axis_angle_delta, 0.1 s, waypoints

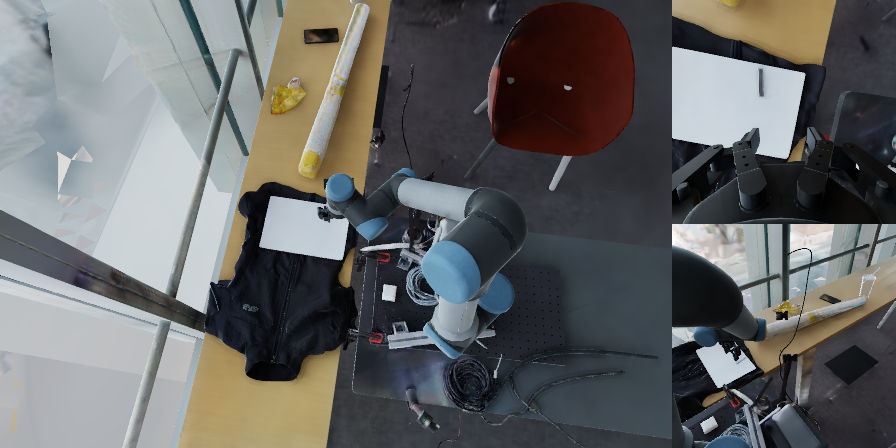R 454 -202 159, 1 -6 -100, -98 -20 0, 58. Camera 379 297 1513, 6 -33 -94, -99 -17 0

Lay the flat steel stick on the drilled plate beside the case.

position: 6.1 -6.1 -8.0; rotation: 0.09 0.15 -0.99 0.9; gripper: 5.8
